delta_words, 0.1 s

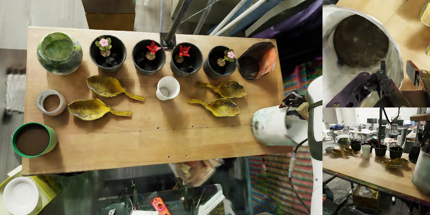R 646 655 121, 0 100 -2, -73 2 68, 34. Camera 842, 20 97 16, 98 -21 0

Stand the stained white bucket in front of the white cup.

R left 3 down 3 away 4 tipaway 1 close 1
